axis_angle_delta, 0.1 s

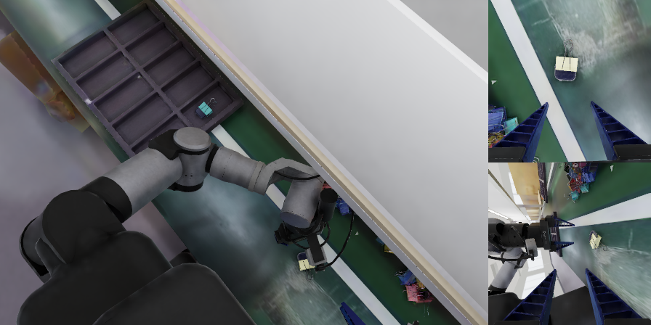R 295 -243 143, 21 91 -36, -8 -36 -93, 48. L 335 -56 62, -12 -33 -94, -92 39 -2, 71. Camera 183 8 1015, 18 22 -96, 76 -65 0

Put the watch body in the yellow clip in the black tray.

right position: -0.1 -0.1 0.0; rotation: 0.33 0.88 0.35 0.1; gripper: 4.8
left position: -0.3 -1.6 -0.1; rotation: 0.17 0.01 -0.99 2.9; gripper: 7.1
